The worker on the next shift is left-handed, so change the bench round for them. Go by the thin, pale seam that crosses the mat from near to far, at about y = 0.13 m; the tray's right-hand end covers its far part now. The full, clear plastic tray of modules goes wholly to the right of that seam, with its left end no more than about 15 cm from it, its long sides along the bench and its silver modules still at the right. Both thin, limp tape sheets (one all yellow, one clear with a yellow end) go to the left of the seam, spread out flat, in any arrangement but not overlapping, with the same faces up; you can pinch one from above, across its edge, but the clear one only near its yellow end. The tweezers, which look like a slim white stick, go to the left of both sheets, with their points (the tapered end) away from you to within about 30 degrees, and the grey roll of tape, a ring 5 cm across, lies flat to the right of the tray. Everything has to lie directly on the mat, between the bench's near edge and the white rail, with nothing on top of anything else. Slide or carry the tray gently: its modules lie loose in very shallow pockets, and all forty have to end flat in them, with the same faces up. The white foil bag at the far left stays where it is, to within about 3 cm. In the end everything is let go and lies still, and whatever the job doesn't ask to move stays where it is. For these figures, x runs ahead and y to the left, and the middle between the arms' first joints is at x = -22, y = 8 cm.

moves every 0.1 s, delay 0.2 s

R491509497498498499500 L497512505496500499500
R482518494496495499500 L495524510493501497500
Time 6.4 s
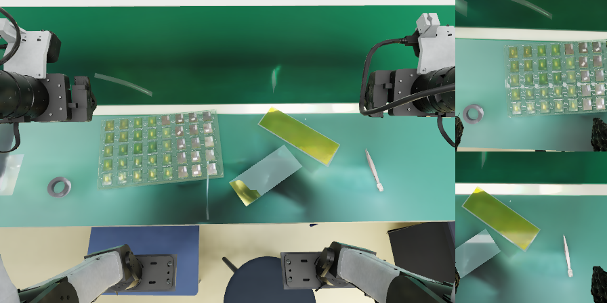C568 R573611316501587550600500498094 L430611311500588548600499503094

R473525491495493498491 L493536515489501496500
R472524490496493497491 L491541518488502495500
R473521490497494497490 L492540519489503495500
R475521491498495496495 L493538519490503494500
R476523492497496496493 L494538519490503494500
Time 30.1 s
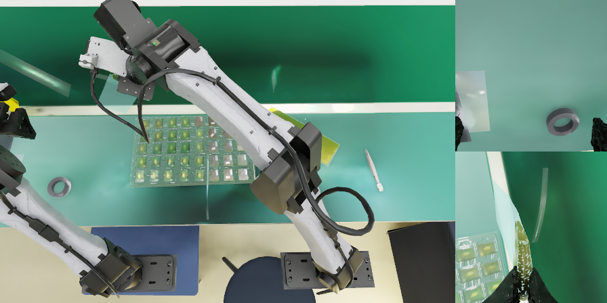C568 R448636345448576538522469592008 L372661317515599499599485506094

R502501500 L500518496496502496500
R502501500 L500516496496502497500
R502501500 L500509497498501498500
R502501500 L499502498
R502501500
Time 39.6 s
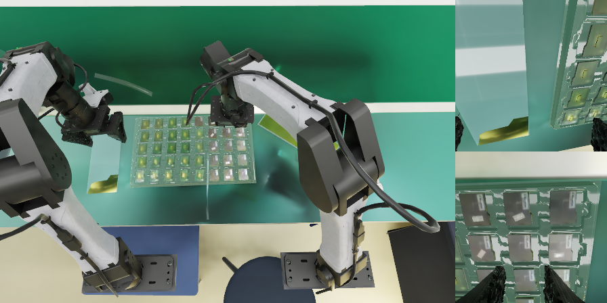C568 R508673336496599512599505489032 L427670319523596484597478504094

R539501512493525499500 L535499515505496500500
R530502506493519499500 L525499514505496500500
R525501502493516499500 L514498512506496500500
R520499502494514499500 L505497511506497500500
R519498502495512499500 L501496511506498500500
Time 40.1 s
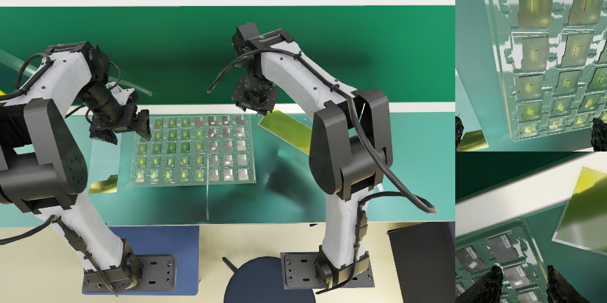C568 R521673344500600508592503461034 L439672321523596484597477505094

R519499501495511499500 L501496511506499500500
R517499499495510500500 L501496511506499500500
R513499498496507500500 L501496511506499500500
R511499497496506500500 L501496510505499500500
R511499498496506500500 L501497507503499500500
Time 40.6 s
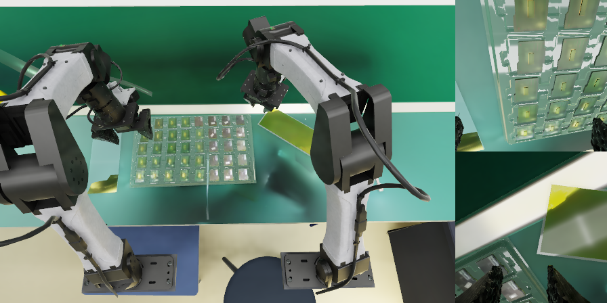C568 R526673347502600506586501449034 L440671322523596486597477507094

R511499499496507500500 L500499505
R513499499496507500500 L500499503
R510499497496505500500 L500499503
R507498495496503500500 L500499502
R505498494497502500500 L500499502
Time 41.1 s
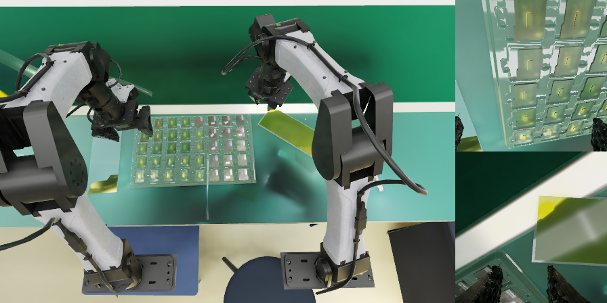C568 R528673348502600505583501444034 L440671323523596488597477507094

R504498494497501500500 L500499502
R504498494497501500500 L500499502
R504498494497501500500
R503498495
R502498497
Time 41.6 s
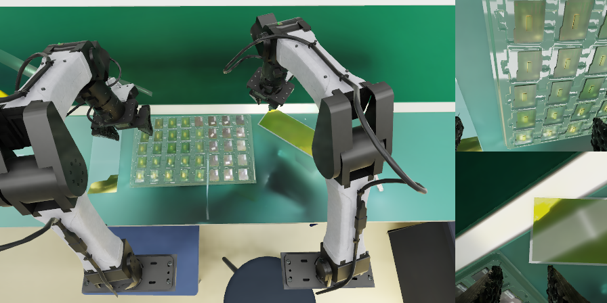C568 R529673347503600503582499443034 L440671324523597489597477507094

R501498499
hold
hold
hold
hold
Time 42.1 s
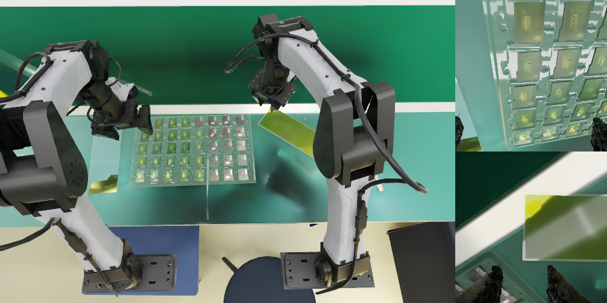C568 R530673347503600502582498442034 L440670324523597489597477507094

R500513502 L501511499
R502523503 L502519498
R502525504 L502520497
R502531504 L501521495
R501530505 L500518495
R500524505 L500516495
R499522506 L500517493497500500500
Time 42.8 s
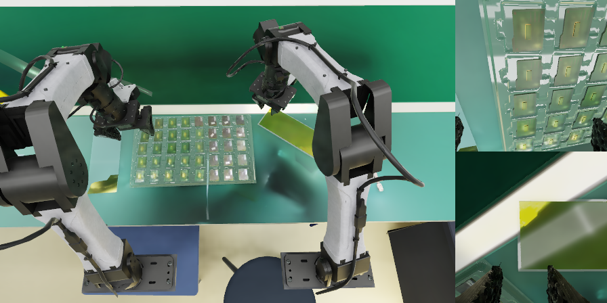C568 R531679346504600500581497442034 L440673325523597492597478506094

R499521506 L500518492497500500500
R499520504 L500517492496500500500
R499520503 L500517493496500500500
R499518503 L500517493496500500500
R499515503 L500519493496500500500
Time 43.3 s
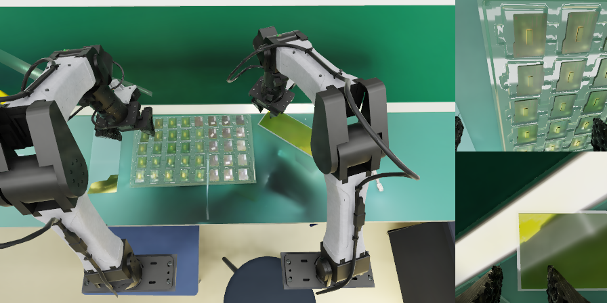C568 R531683347504600500581497441034 L440674325523597492597478506094

R499513502 L500521492496500500500
R499512502 L500522491495500500500
R499511501 L501522491495500500500
R499511501501499501495 L500521492495500500500
R499509501501499501495 L500520491495500500500
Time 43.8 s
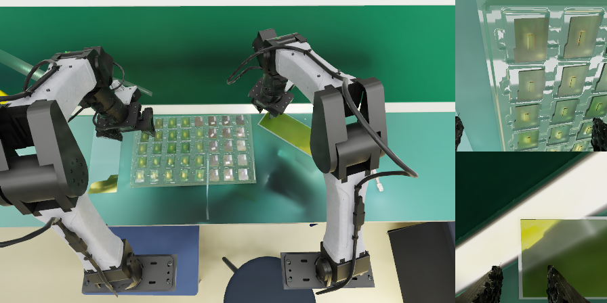C568 R531685348503600501581498441034 L440676326523597493597478505094

R499505502501499500491 L500518491495500500500
R499504501501499500494 L500517491495500500500
R498503501501499500490 L500516490495500500500
R498503502501499500493 L500516490495500500500
R497503503501499501490 L500516490495500500500
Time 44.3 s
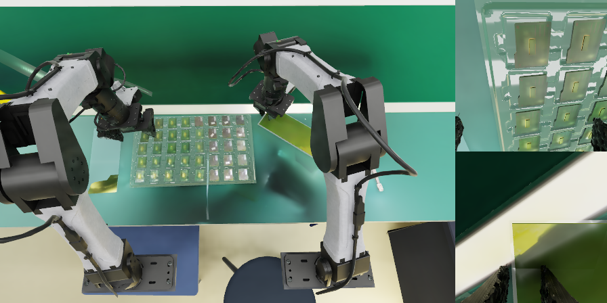C568 R532686347504600500581497441022 L440677326523597493597478505094

R497503504502499501493 L500513492496500500500
R497503504502499501494 L500507496
R497503504 L499502499
R497503503
R497503503
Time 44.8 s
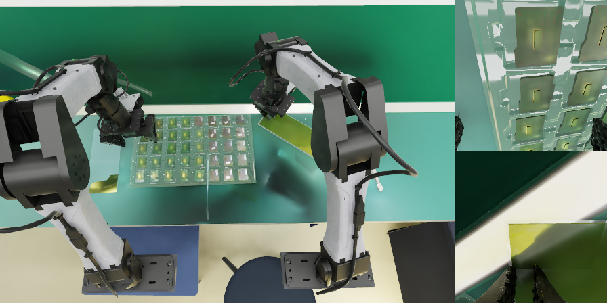C568 R532686346503600500581497441015 L440681324523597489597477506094

R497503503
R498503503502499500494
R497503503502499500494
R498504503501499500488
R499504501501499499492
R500504502501499499493
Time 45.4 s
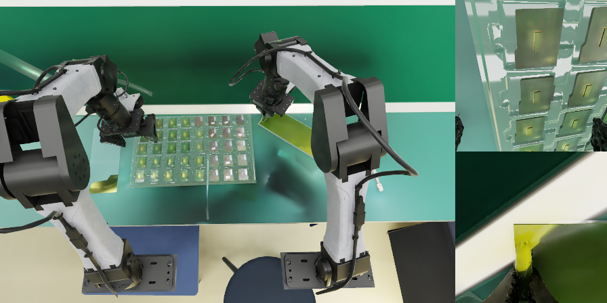C568 R531686347502600500581498441008 L440681324523597489597477506094

R500504502501499499493
R500504501501499499493
R500504502
R500504501
R500504501
R500504501
R500504502
R500504502
R500504501
R500504501
R500504501
R500504502
R503489499
R506475497
R506474497
R508460495
R511446492
R513437491
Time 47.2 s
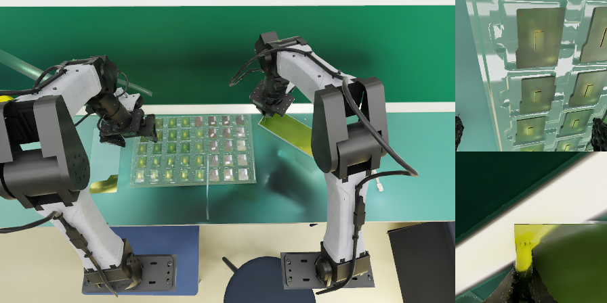C568 R531686347502600501581499442008 L440681324523597489597478506094

R517427489504500500493
R519424487506500500493
R520426482506500499493
R521429480505500499493 L502499500
R521433477504500499493 L504499499
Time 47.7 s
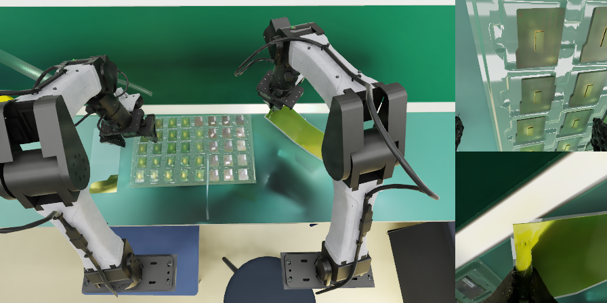C568 R536670346501600506581503442008 L440681324523597489597478506094

R522435476504500498493 L506499500
R523433477505500498493 L510499500
R522430477506500498493 L513499501
R522430478507500498493 L514499501
R523430476507500498493 L515498501
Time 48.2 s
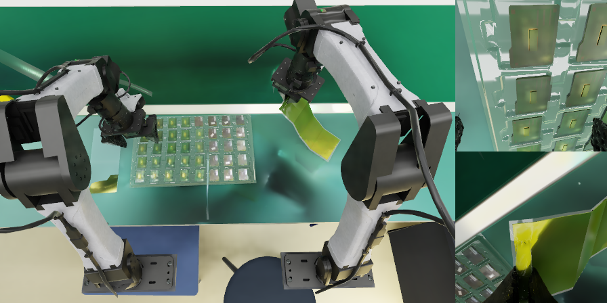C568 R542655343500599511581507442008 L442681323523597488597478506094

R523431475507499498493 L515498502
R523432475506499498493 L516497503
R520437479506496497493 L522497503503499499500
R517442482505492496493 L529496503503499499500
R512455482504485495493 L534496502503499498500
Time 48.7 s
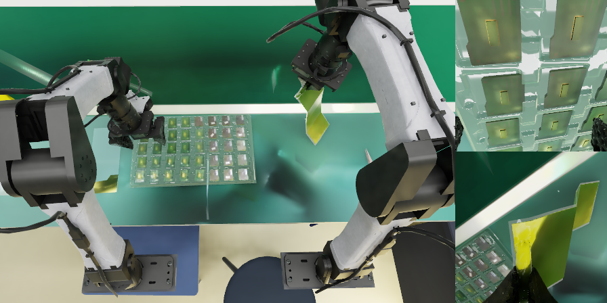C568 R548637342499598520581512443008 L447682322521597486598479506094

R509467481502479493493 L540495502503499496500
R507478481500475491493 L542495501503498495500
R507478483501473491493 L543494502503498494500
R507477486502473491493 L544494502503497494500
R507476487503472490493 L546494502503497493500
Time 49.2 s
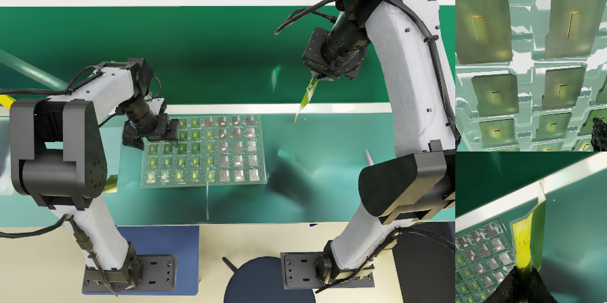C568 R550631341498597522593510464008 L456682321516598485599484505094

R507476488503472490493 L546494502503497492500
R507477488503472490493 L545493502503497492500
R507477489503472490493 L546493503503497492500
R507478489503472490493 L547493503503498492500
R507478489504471490493 L547493503503498492500
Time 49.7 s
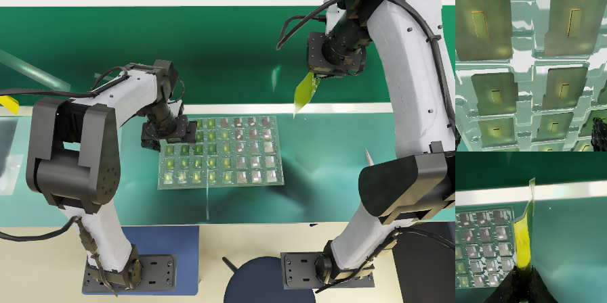C568 R550629341497597524600503497008 L468682320515598486599485505094

R506478489504471490493 L547493505503498491500
R506478490504471490493 L548493506503497491500
R506477490504472490493 L549493508504497491500
R506476491505472490493 L550493509504497491500
R506476492505472490493 L550495509503498491500
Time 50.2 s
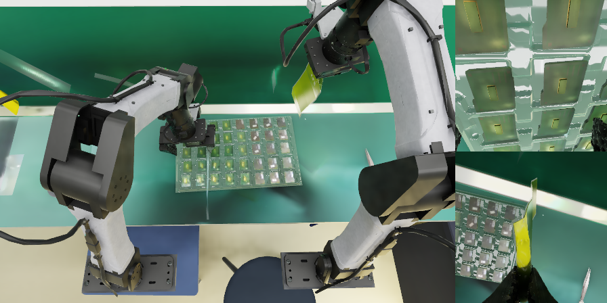C568 R551629342497597524595495532008 L479682317515598486599486505094

R506475492505472491493 L550496509503498492500
R505475492505472491493 L549498508502498492500
R505475492505479493493 L540499508501498492500
R505476492505482493493 L534499508501498493500
R505477492505484494493 L532499508501498493500
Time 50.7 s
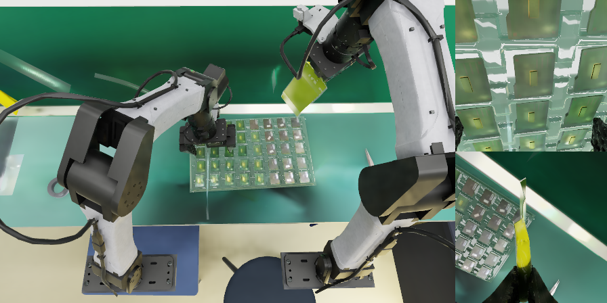C568 R551628343496597525579488561008 L492681317517598488599484504094

R505477492505484494493 L535499507502499493500
R505477492505487495493 L535499507502500493500
R505476492505487495493 L533499507502500492500
R505476492505486495493 L531499508502499492500
R505476492505484494493 L531499508501500492500
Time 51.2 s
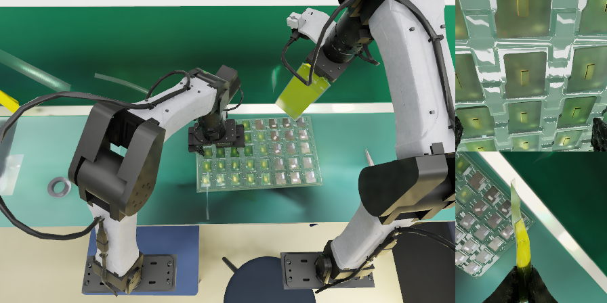C568 R551628343495597524565485574008 L496681317516598488599485506094

R505476492505487495493 L530499508501500492500
R505476493505484495493 L527499508502500492500
R505475494505480494493 L525499507502500492500
R505475494506477493493 L524499507502501492500
R505477494505475493493 L523499507502501492500
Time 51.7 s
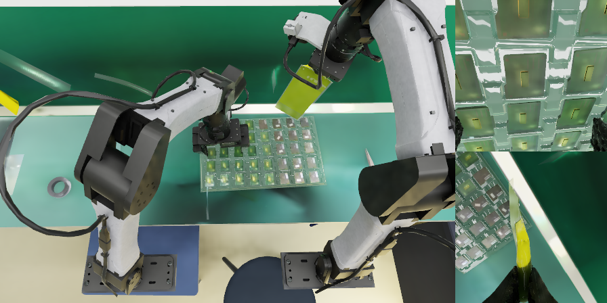C568 R551627344495597525549481585008 L498681317516598488599485507094

R505480493504476493493 L523499507502501492500
R505479494504477494493 L521499506501501492500
R504480493504484495493 L518499506501500493500
R503480493504491497493 L514499505501500494500
R502483492502496499493 L510500505501501495500
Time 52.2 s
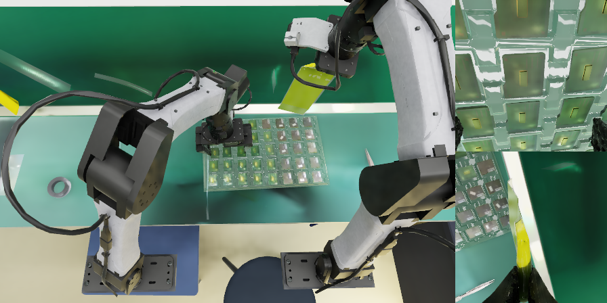C568 R552625345494596526522476595008 L501681318518598488598483507094

R502483492502498499493 L507501504502501496500
R502483492 L505501503
R502484492 L504501503
R502487492 L504501503
R502491491 L504501503
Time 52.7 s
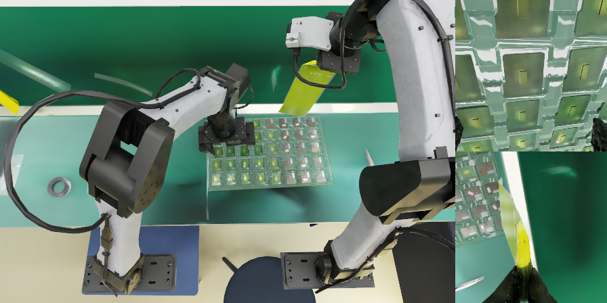C568 R551623345494596528518473595008 L502681318520597488598481508094

R502493492 L504501503
R502494494 L504501503
R502494496 L504501503
R501494498 L504501503
R501495499 L504501503
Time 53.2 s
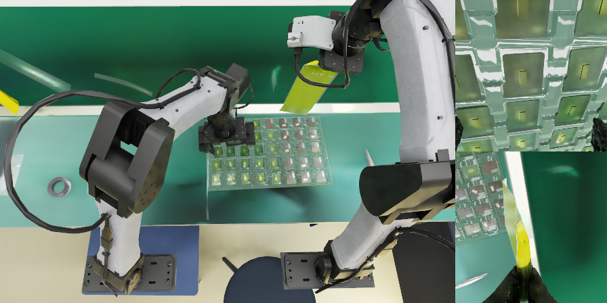C568 R552622344494596527518475595008 L502681318520597488598481508094

R500497500 L504501503
L504501503
L504501503
L504501503
L504501503
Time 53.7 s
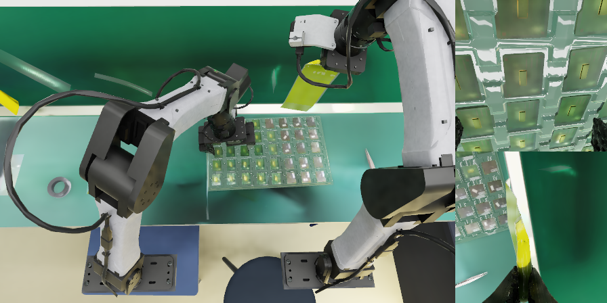C568 R552621343494596528518473595008 L502681318520597488598481508094

L504501503
L504501503
L504501503
L504501503
L504501503
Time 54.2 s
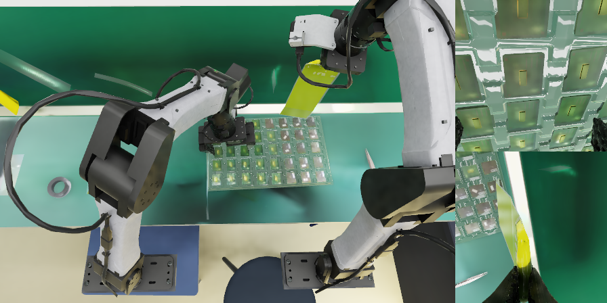C568 R552621343494596528518473595008 L502681318520597488598481508094

L504501503
L504501503
L504501503
L504501503
L504501503
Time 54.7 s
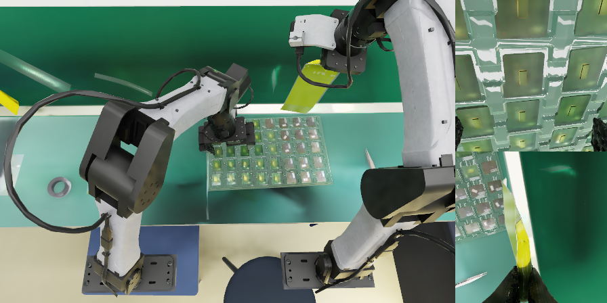C568 R552621343494596528518473595008 L502681318520597488598481508094

L504501503
L504501503
L504501503
L504501503
L504501503
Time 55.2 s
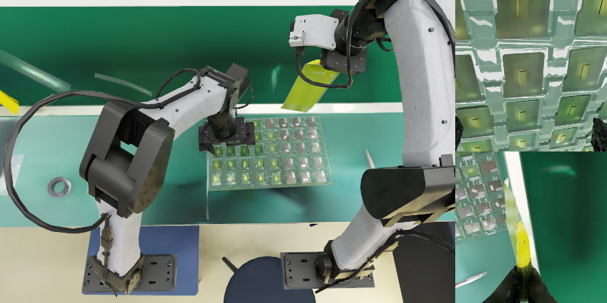C568 R552621343494596528518473595008 L502681318520597488598481508094

L504501503
L504501503
L504501503
L504501503
L504501503
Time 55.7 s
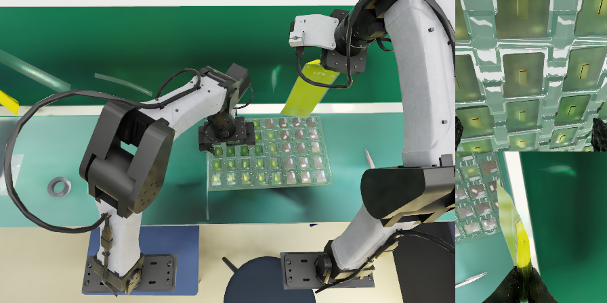C568 R552621343494596528518473595008 L503681318520597488598481508094

L504501503
L504501503
L504501503
L504501503
L504501503
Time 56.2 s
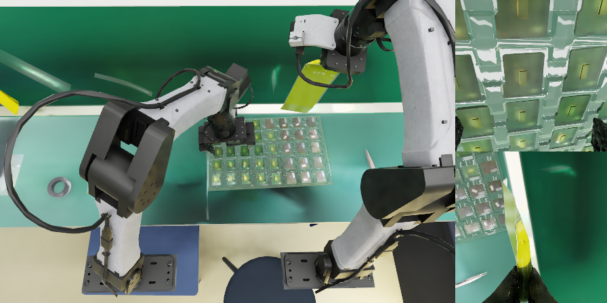C568 R552621343494596528518473595008 L503681318520597488598481508094

L504501503
L504501503
L504501503
L504501503
L504501503
L504501503
L504501503
L504501503
L504501503
L504501503
L504501503
L504501503
L504501503
L504501503
L504501503
L504501503
L504501503
L504501503
L504501503
L504501503
L504501503
L504501503
L504501503
L504501503
L504501503
L504501503
L504501503
L504501503
L504501503
L504501503
L504501503
L504501503
L504501503
L504501503
L504501503
L504501503
L504501503
L504501503
L504501503
L504501503
L504501503
L504501503
L504501503
L504501503
L504501503
L504501503
L504501503
L504501503
L504501503
L504501503
L504501503
L504501503
L504501503
L504501503
L504501503
L504501503
L504501503
L504501503
L504501503
L504501503
L504501503
L504501503
L504501503
L504501503
L504501503
L504501503
L504501503
L504501503
L504501503
L504501503
L504501503
L504501503
L504501503
L504501503
L504501503
L504501503
L500500502
L496500501
L493499501
L489499500
L485496500
L480494500
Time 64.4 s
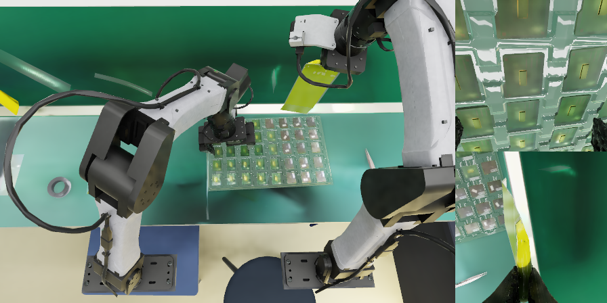C568 R552621343494596528518473595008 L503681318521597488598480508094

L475492501
L470489502501502502500
L467490505502502504500
L464491507502501505500
L462492506502501507500
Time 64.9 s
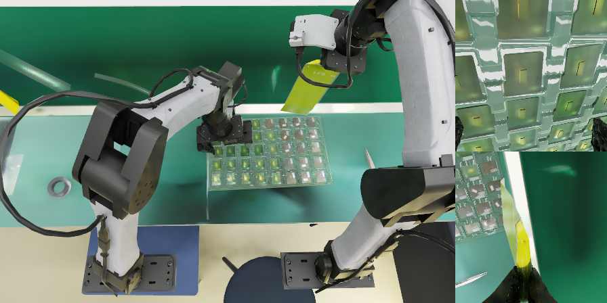C568 R552621343494596528518473595008 L502680319528595487596473507094

L464493503501501508500
L465496503502501510500
L464499503502501511500
L463502504502501511500
L463503505502500511500
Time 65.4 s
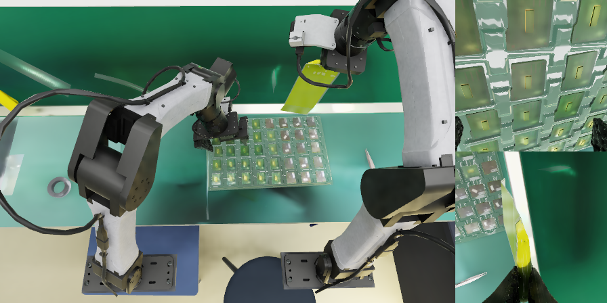C568 R552621343494596528518473595008 L501679320532594487595469507094

L463505504502500512500
L464508504502500512500
L464508503502500513500
L464508503502500513500
L464508503502500513500
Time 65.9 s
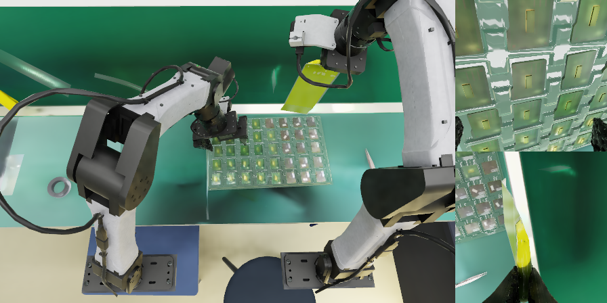C568 R552621343494596528518473595008 L501679321533593487594468507094

L464508503502500513500
L464508503502500513500
L466508503502500513500
L467508502503500513500
L467508502503500514500
L467508502503500514500
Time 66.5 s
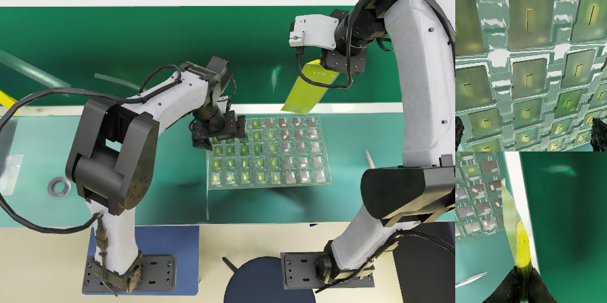C568 R552621343494596528518473595008 L500679321535593486594466507093

L467508503503499515500
L467508503503499515500
L467508503503499515500
L467508503503499515500
L467508503503499514500
L467508503503499515500
L467508503503499515500
L500500500500500500500
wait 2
L496501501
L495502501
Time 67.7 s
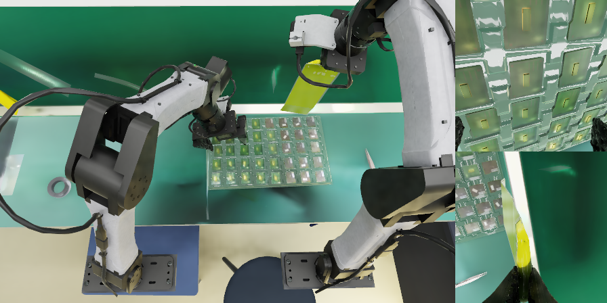C568 R552621343494596528518473595008 L501679321536592486593464506093

L495502501
L495502501
L495502501
L495502501
L496494501
L496486500
L496479500
L497472501
L490472501501500504500
L483476495499500507500
L483480490497500507500
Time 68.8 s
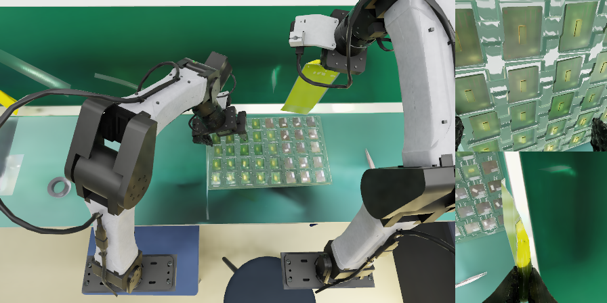C568 R552621343494596528518473595008 L500676325535593490593465505093

L483482489497500508500
L485483490498500507500
L485484490498500507500
L486485490498500506500
L488484490498500505500
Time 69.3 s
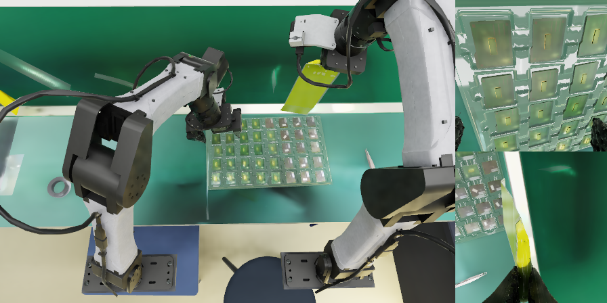C568 R552621343494596528518473595008 L495676325528596490596472505093

L488484490498500505500
L488485489498500505500
L487485489498500505500
L490484489498500504500
L492484487497500503500
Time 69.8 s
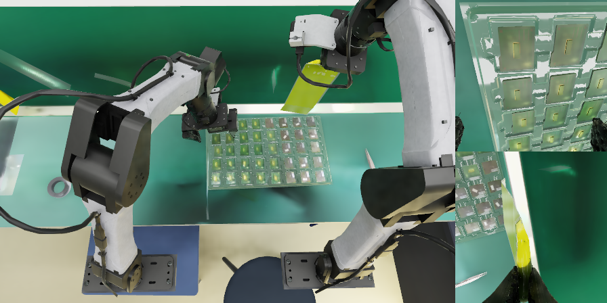C568 R552621343494596528518473595008 L492677326524597491597477505093

L495483486497500503500
L496483486497500502500
L496483486497500502500
L496483486497500502500
L497484487497500501500
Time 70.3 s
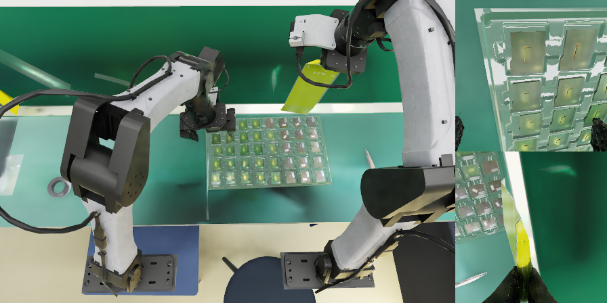C568 R552621343494596528518473595008 L491676326522597492597478505093

L498488489497500501500
L499494492497499501500
L500499495
hold
hold
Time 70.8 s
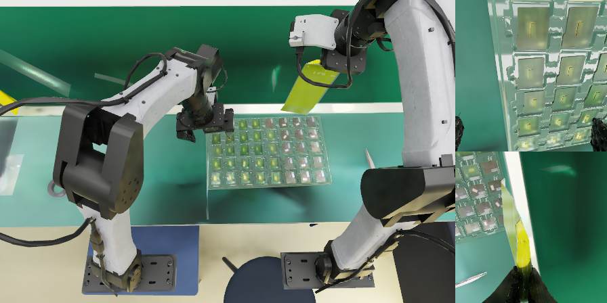C568 R552621343494596528518473595008 L489672323521597489598480506093

L502500502
L501501502
L501501501
L500502500
L500502500
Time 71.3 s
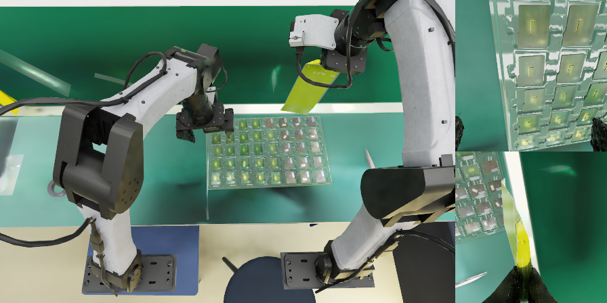C568 R552621343494596528518473595008 L489672323521597490598480507093

L500502500
L500502500
hold
L503510500500501499500
L505518500499501498500
L505521500
L504523498
L503524497
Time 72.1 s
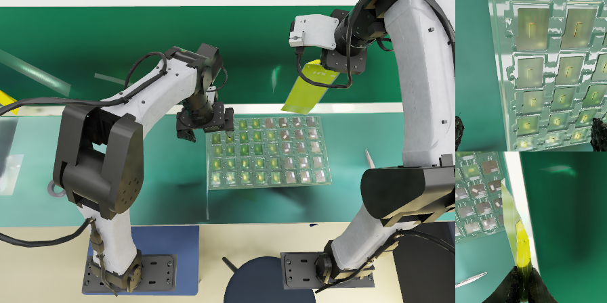C568 R552621343494596528518473595008 L490672324521597491598479507093

L503525497498501499500
L503525496498501499500
L503525496497501499500
L503523497497501499500
L503521497497501499500
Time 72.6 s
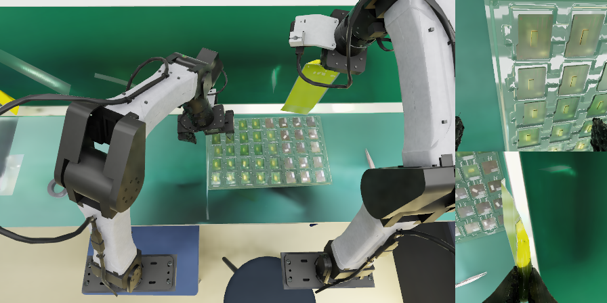C568 R552621343494596528518473595008 L490676324522597492598479507093

L503518496497501499500
L502516495497501499500
L502516495497501499500
L502516494497501499500
L502516494497501499500
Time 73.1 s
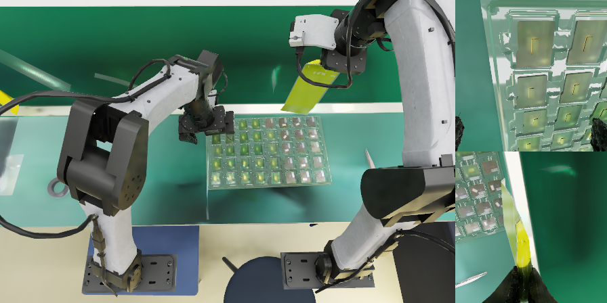C568 R552621343494596528518473595008 L490677325522597492597479506093

L502513495497501499500
L508507497
L514502499
L518499499
L519498501
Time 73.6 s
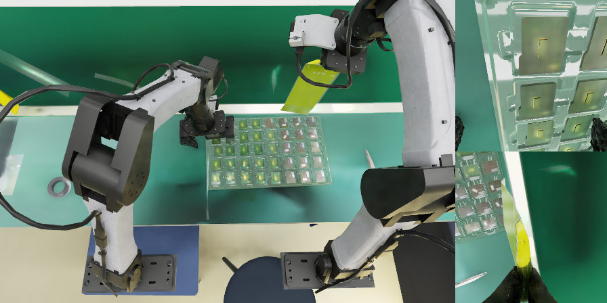C568 R552621343494596528518473595008 L491682323522597489598479506093

L520498503
L521498504
L519498503
L518498502
L516498502
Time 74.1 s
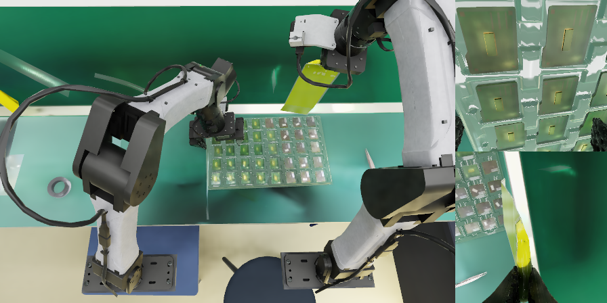C568 R552621343494596528518473595008 L497682322521597489598479505093

L515497502
L517497501
L519497501
L520497501500500497500
L521497502500500497500
